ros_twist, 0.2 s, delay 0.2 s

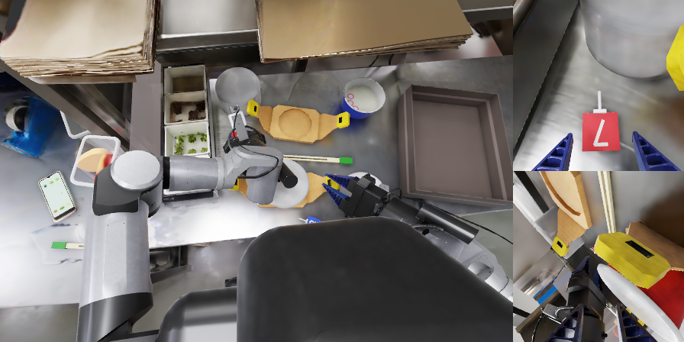R 296 -182 159, 71 53 -46, -65 25 -72, 29. L 494 50 90, 74 19 -64, 26 -97 1, 52. Camera 136 33 819, 30 -3 -95, -11 -99 0

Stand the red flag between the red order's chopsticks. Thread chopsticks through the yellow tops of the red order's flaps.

right_twist: {linear: {x: 0.118, y: -0.110, z: -0.036}, angular: {x: -0.20, y: 1.12, z: 0.02}}
right_gripper: {position: 0.038}
left_twist: {linear: {x: -0.003, y: 0.001, z: -0.003}, angular: {x: -0.01, y: 0.01, z: 0.01}}
left_gripper: {position: 0.053}
